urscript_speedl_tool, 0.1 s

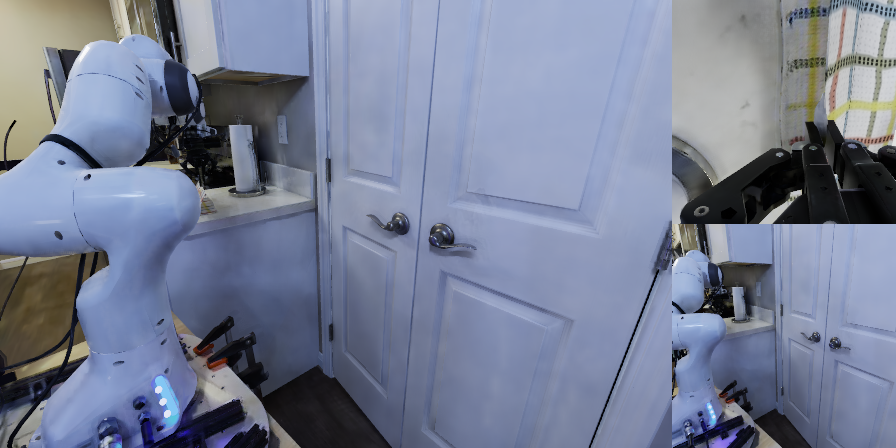R -518 240 1139, -3 100 6, -89 0 -46, 9. Camera 330, 0 34 94, 100 1 0

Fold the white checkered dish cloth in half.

speedl(in_tool([0.004, -0.027, 0.062, 0.00, 0.00, 0.00]), a=5)
rq_move(254)
